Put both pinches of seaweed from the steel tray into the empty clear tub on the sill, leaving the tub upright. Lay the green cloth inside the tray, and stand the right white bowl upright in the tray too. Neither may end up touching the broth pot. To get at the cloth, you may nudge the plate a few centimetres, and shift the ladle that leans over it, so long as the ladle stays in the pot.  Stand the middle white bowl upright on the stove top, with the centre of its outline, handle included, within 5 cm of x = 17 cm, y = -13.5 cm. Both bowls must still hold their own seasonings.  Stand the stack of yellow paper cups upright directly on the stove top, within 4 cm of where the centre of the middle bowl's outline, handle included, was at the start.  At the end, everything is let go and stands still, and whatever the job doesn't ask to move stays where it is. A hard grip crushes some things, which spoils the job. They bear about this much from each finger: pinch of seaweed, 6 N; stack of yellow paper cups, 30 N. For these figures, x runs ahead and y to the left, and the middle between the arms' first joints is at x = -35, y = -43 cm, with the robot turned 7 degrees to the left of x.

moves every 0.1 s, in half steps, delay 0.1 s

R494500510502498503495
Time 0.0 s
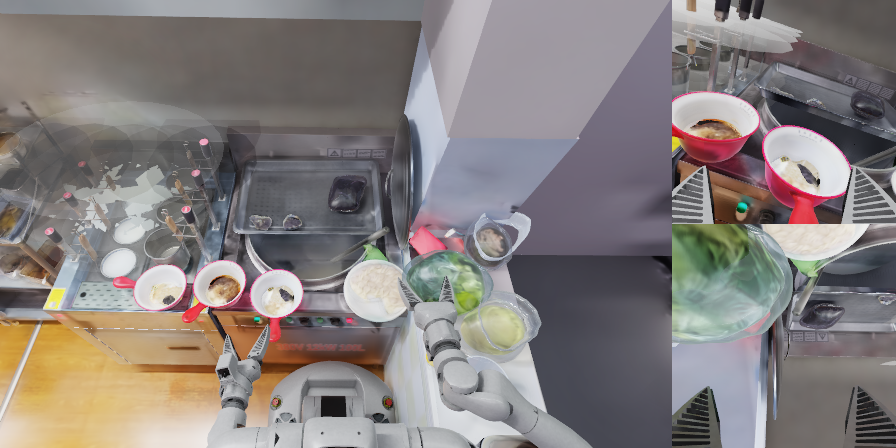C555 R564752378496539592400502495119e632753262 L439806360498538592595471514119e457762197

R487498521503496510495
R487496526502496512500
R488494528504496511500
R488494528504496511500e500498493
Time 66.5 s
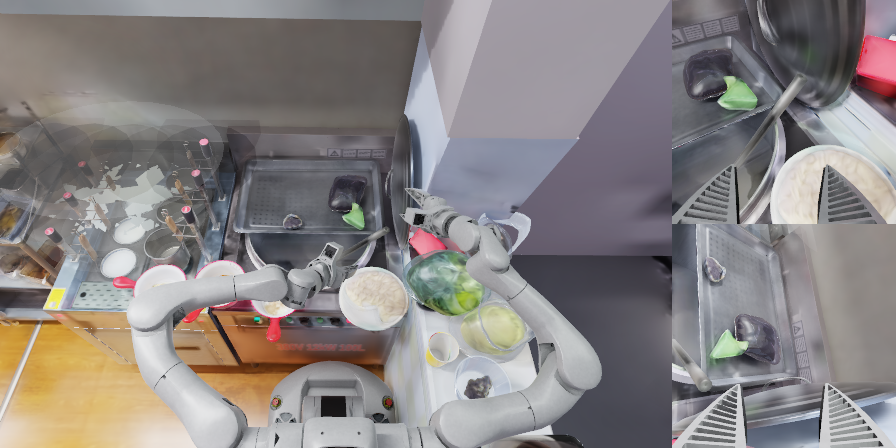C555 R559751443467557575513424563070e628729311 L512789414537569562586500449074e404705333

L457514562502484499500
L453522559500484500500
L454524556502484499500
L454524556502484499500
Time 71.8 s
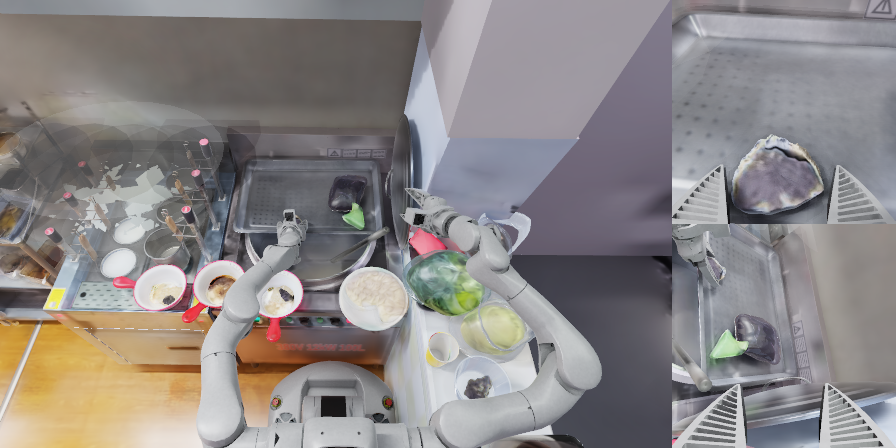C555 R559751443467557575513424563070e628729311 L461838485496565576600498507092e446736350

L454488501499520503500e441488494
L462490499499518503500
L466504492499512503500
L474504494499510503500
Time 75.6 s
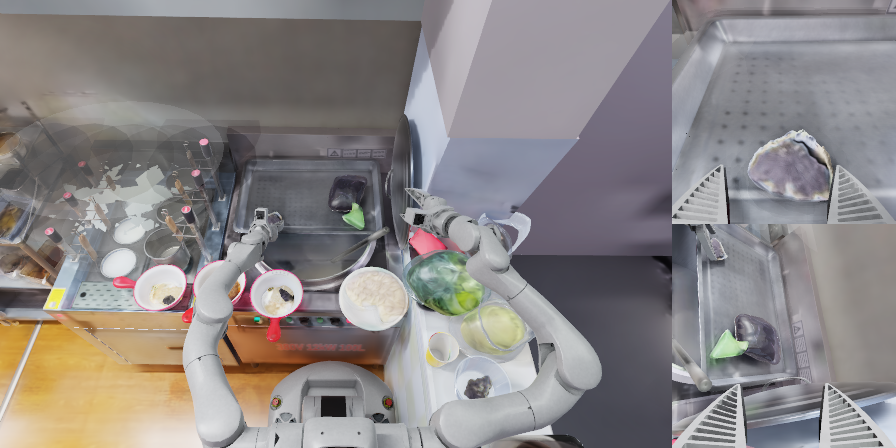C555 R559751443467557575513424563070e628729311 L440837485502566575600500498092e431734348

L504500500
hold
hold
hold
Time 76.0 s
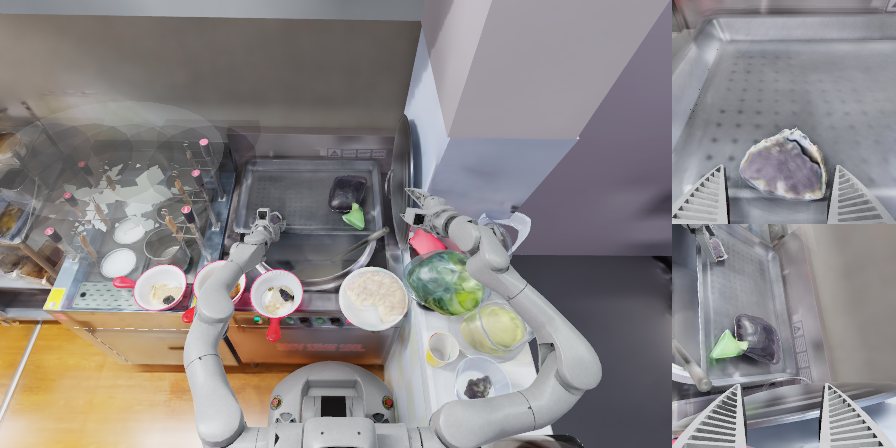C555 R559751443467557575513424563070e628729311 L441837485502566575600500498092e432734349

hold
L500498504
L504498507
L509500508
L509506504
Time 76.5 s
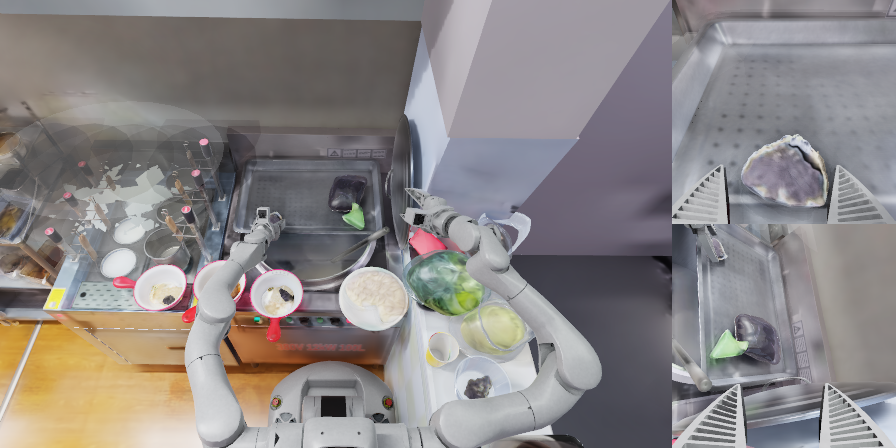C555 R559751443467557575513424563070e628729311 L441837486501565576600500499092e433734349

L507506500500500500480
L503504498500500500480
L502502499500500500491
hold
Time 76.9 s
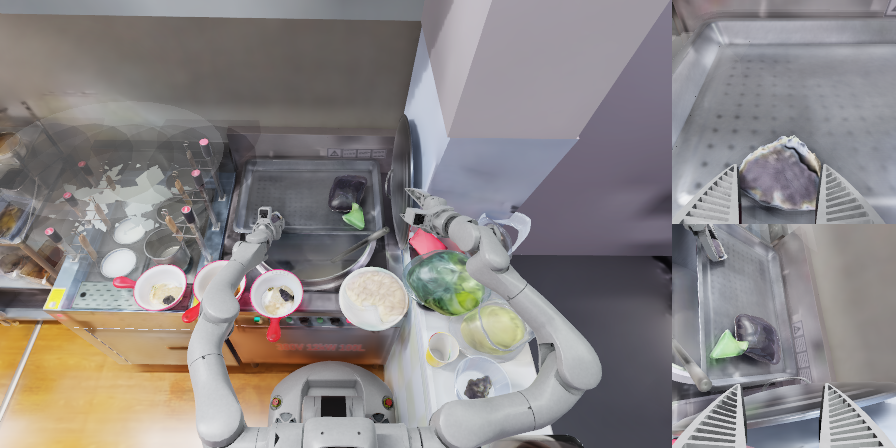C555 R559751443467557575513424563070e628729311 L442837486501565576600500499070e435735349

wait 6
L500500500500500500496
hold
hold
hold
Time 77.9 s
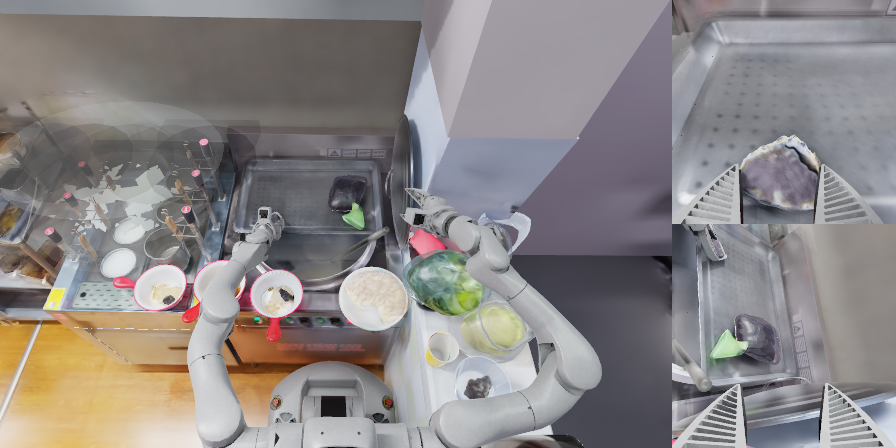C555 R559751443467557575513424563070e628729311 L442837486501565576600500499067e435735349

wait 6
L500500500500500500506
L500500500500500500506
hold
hold
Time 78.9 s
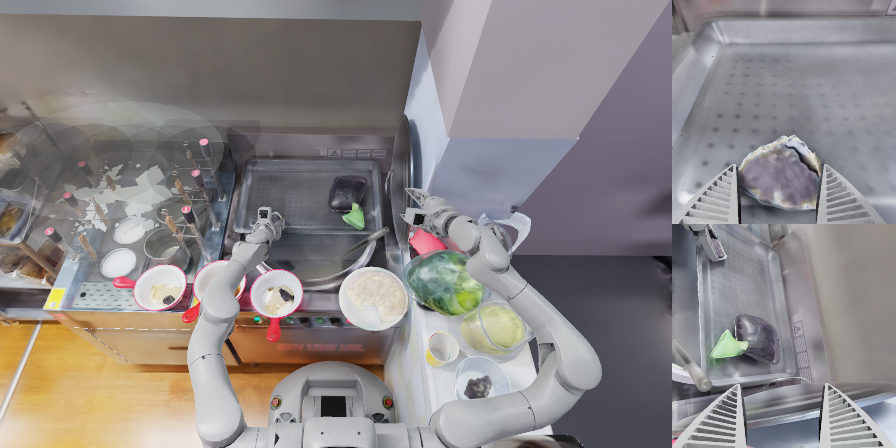C555 R559751443467557575513424563070e628729311 L442837486501565576600500499071e435735349

hold
hold
L500500500500500500494
L500500500500500500494
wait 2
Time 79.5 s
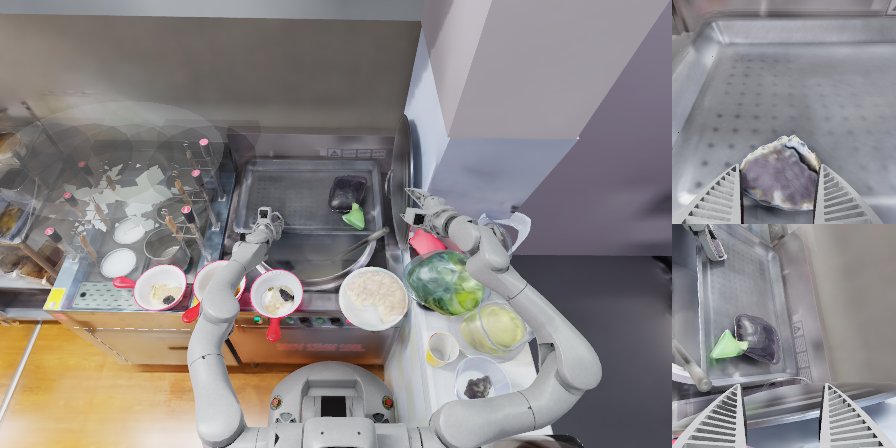C555 R559751443467557575513424563070e628729311 L442837486501565576600500499066e434735349

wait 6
L500476496
L500452493
L514428492500504500500
L531418489500506500500
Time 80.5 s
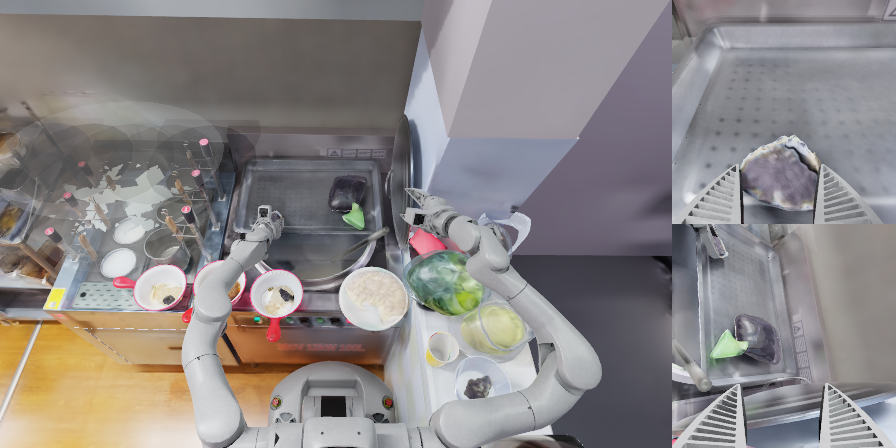C555 R559751443467557575513424563070e628729311 L443832485501566575600500499066e430731348

L552436493502510499500
L564458495503512498500
L569472495503514501500e491496496
L570470497503514501500e495498499
